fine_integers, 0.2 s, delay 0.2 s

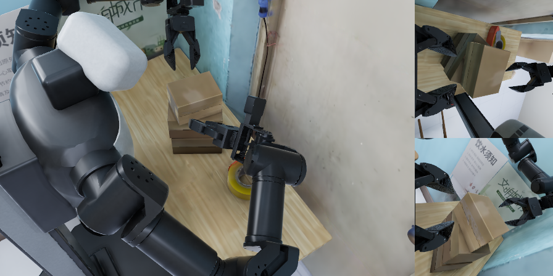R 331 23 264, -16 90 -41, 80 -13 -59, 61. L 402 234 267, -34 -67 -66, -93 14 34, 60. Camera -31 -591 1217, 30 48 -82, 84 -54 0
33069,2271,26404,-17483,-10104,-4498,6057,40181,23418,26709,16339,-16423,3242,6042

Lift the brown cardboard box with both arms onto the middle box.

done
